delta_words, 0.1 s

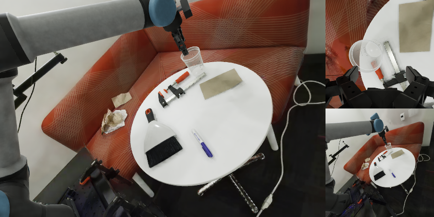R -112 398 721, -1 99 12, 3 12 -99, 85. Camera 580, -35 65 68, 88 47 0

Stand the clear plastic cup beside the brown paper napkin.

R right 3 up 8 near 1 tipaway 0 open 1
